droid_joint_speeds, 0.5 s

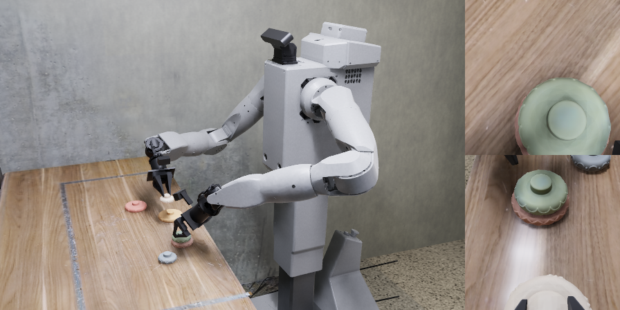R joints -32 -32 37 96 -10 -31 66, 570 0 121, 1 81 -58, 100 -1 0, 21. L joints 66 68 -89 -107 63 29 16, 570 199 74, 37 -56 -74, -83 -56 2, 83. Torso joints -275. Base. Camera 1016 1689 903, -36 -87 -34, -92 39 0

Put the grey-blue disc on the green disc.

[0.00, 0.00, 0.00, 0.00, 0.00, 0.00, 0.00, 0.82, 0.00, 0.09, 0.00, 0.27, -0.13, -0.47, 0.44, 0.07, 0.000, 0.000, 0.000, 0.000]
